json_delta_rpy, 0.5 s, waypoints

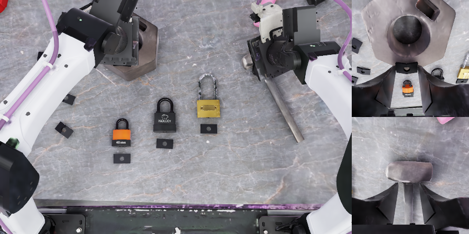R 404 -224 27, 36 25 -90, 44 -89 -7, 43. L 396 120 102, 33 -2 -95, -4 -100 1, 42. Camera 142 -6 851, 15 0 -99, 1 -100 0

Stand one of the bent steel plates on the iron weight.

{"right": {"position": {"x": -9.5, "y": -2.4, "z": -8.1}, "rotation": {"roll": -0.1, "pitch": 1.6, "yaw": 0.0}}, "left": {"position": {"x": 0.0, "y": -0.1, "z": -2.2}, "rotation": {"roll": 0.8, "pitch": 0.0, "yaw": -0.2}, "grip": 0.36}}
